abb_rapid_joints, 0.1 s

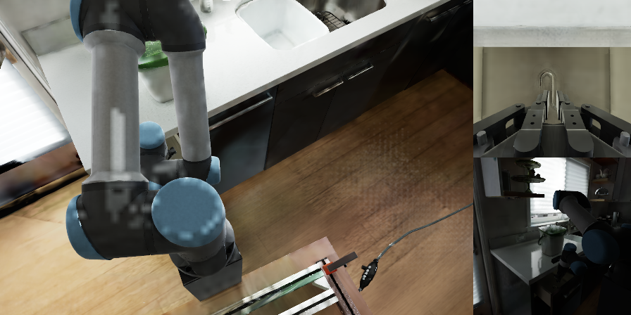R joints -200 -21 142 -225 -83 -27, 387 37 -79, 27 4 -96, 13 -99 0, 12. Camera -204 0 849, 47 -20 -86, -41 -91 -1
MoveAbsJ [-199.9,-21.2,142.2,-224.9,-82.8,-26.6], vmax, fine, tool0;
g_MoveTo 11.6;

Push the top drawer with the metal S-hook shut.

MoveAbsJ [-200.2,-21.5,142.4,-224.8,-82.9,-26.9], vmax, fine, tool0;
g_MoveTo 11.5;
